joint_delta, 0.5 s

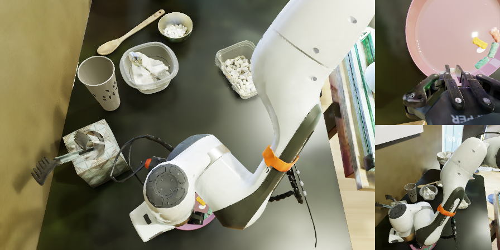R joints 25 61 13 -79 -18 137 -36, 575 408 15, -1 -3 -100, -99 16 1, 20. Camera 537 537 817, 4 -45 -89, -100 -8 0

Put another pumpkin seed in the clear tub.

R450374515346508524514480
